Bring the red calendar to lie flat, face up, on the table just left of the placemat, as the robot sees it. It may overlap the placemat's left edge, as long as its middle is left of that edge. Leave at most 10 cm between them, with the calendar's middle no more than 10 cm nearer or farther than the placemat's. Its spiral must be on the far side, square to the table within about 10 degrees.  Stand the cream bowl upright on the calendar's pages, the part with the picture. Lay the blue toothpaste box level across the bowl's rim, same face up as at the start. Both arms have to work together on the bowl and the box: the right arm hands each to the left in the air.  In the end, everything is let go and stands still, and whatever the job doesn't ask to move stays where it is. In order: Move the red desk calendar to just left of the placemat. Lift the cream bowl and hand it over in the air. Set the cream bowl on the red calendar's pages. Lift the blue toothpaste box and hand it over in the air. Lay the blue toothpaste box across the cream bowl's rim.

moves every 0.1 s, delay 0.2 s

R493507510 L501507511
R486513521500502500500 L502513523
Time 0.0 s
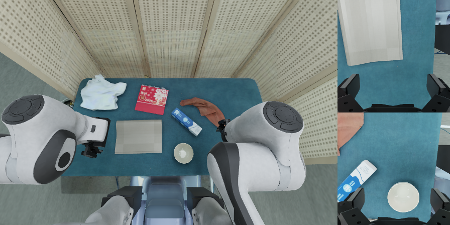C569 R561643273502600502505502400085e562559155 L438642273499600499497499400085e436558157

R481518528 L502518530499501500500
R482516527499502501500 L502516529499502499500
R483514525500503501500 L502514527
R483514525 L502514526
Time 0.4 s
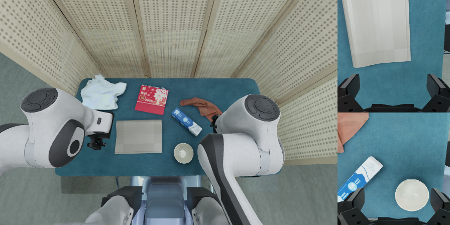C569 R556648281502600502503502400085e562555164 L438648282499600499496499400085e437554167

R482516526500502501500 L503516527
R482515526 L504515528500501499500
R483515526500502501500 L503515528
R482515525 L502516527500502499500
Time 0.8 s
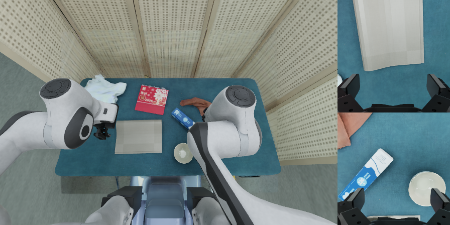C569 R549655291501600502500502400085e561551178 L439654293500600499495499400085e437551181

R482516525500502500500 L502516527
R483515525499503500500 L503515528
R483515526 L503515528
R483515526500502500500 L503515528500501499500
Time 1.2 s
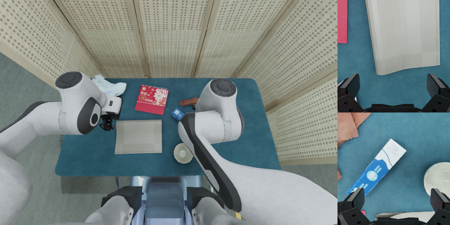C569 R542660300500600502497502400085e560550191 L439660303500600499493499400085e437550194

R483516526500502501500 L502516527
R483516525500502501500 L502515527500501499500
R483515526 L502515527
R483515526500502500500 L503515528499501499500
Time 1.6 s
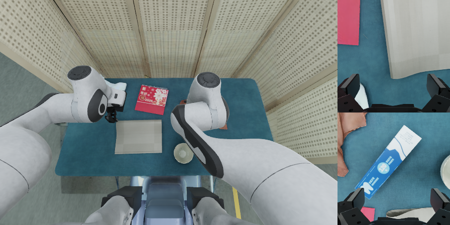C569 R534668311499600501494501400085e558552207 L440667316501600500492500400085e438552209

R483516525500503500500 L503516528499502499500
R484516526 L502516528
R483516526500502500500 L502516527
R482515526 L502515527500501500500
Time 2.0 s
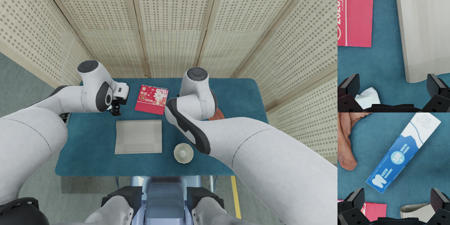C569 R528674320498600501491501400085e557555219 L440673326502600499490499400085e438556221

R483515526500502500500 L503515528
R483515525500503501500 L503516528500501499500
R483516526 L503516528
R483516526499502500500 L502516528500501499500
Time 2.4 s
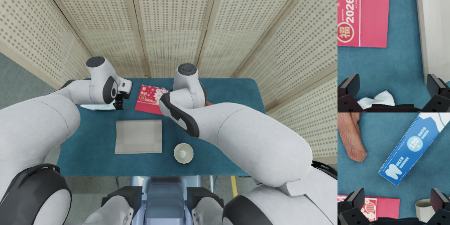C569 R520681332498600501488501401085e554562232 L441680338502600499489499401085e439562234

R483516526 L502515528
R484515526500502500500 L503516527499501499500
R484515526500503500500 L503516527
R484516525 L503516528500501499500
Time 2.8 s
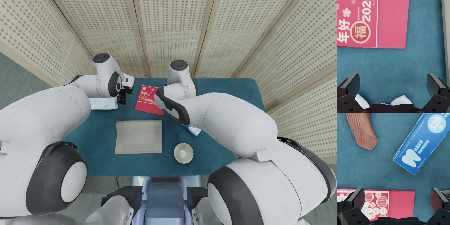C569 R512688342497600501485500401085e551570243 L442687350503600499488500401085e439570244

R485517523 L502516525
R488515519500501500500 L502514520
R492512515 L501512516
R496505508 L501505509
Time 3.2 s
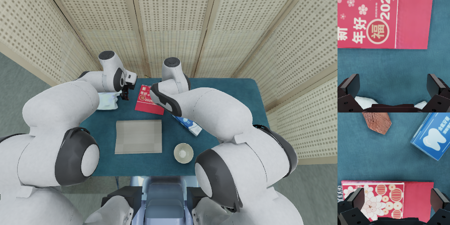C569 R506695351496600501483500401085e547579252 L442694360503600500486500401085e439578253

R496505506 L501506506
R496506506 L502507506
R496509508 L502509508
R497508506 L501507507499501500500
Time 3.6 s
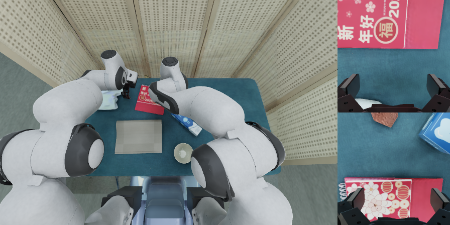C569 R503698355496600501483500402085e546584255 L442697364503600500486500401085e439583257

R497505505 L501504506
R497504505 L501504506
R497506505 L500506506
R498507505 L500507505
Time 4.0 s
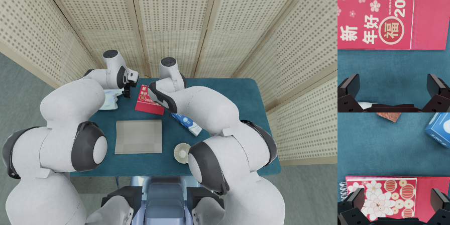C569 R502700357496600501483500402085e545587257 L443699366503600499486500401085e439586259

R498504503 L500503503
R499501502
hold
hold
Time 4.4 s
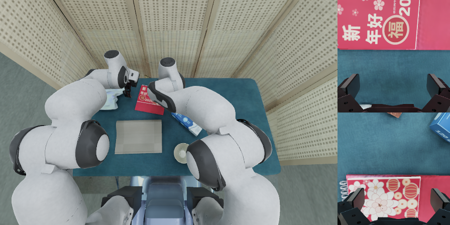C569 R501702358496600501483500402085e544589258 L443702368503600499486500401085e439589261

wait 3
R508512501500500500479 L506513502500500500479
R516523501500500500479 L511525504500500500479
R513520501500500500482 L509522504501500500483
R507516500500500501492 L505517503501500500492
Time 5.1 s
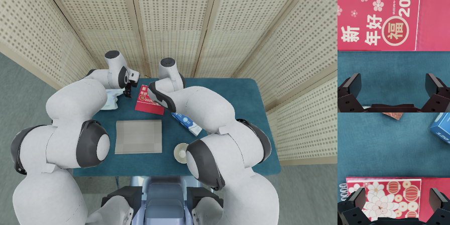C569 R503705358497600500482500402077e544590259 L444704368503600498485499401076e440590262

R502512500 L501511502
R504516500 L502516501
R504516500 L502517502
R501510500 L501511502
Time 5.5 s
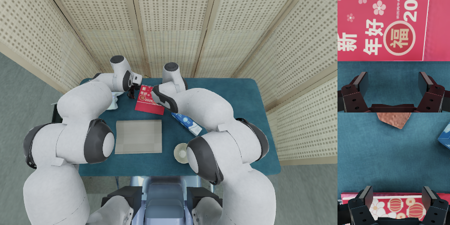C569 R506711358497600500482499402064e545593261 L446711369503600499485499401064e440594264

R499508500 L500506501
R499508500 L500506501
R499507501 L500507501
R500506501 L500507501
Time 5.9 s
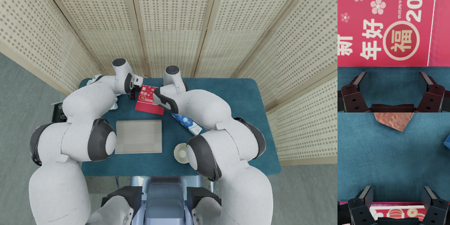C569 R507716358496600500482499402064e545595262 L446716369503600499485499401064e441597265

R500506501 L500507501
R500507501 L500507501
R499504501 L500505501
R499502501 L500503501
